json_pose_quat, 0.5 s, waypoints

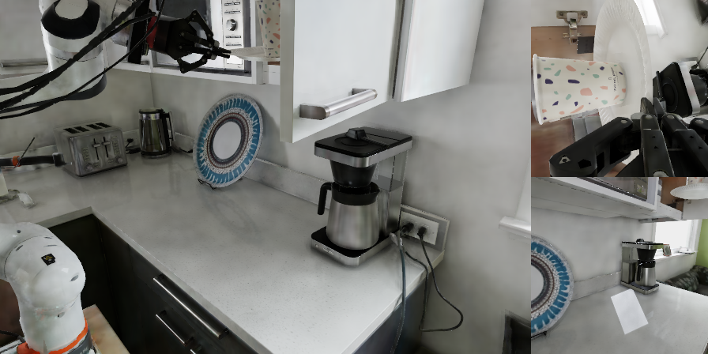R 408 -90 589, 77 -57 -29, -21 20 -96, 2. Camera -63 -746 622, 62 70 -36, 75 -67 -1
{"arm": {"position": [0.408, -0.090, 0.589], "rotation": [0.277, -0.349, 0.723, -0.528], "gripper": 0.002}}

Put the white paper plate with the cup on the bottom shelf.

{"arm": {"position": [0.519, -0.100, 0.580], "rotation": [0.238, -0.347, 0.737, -0.529], "gripper": 0.000}}
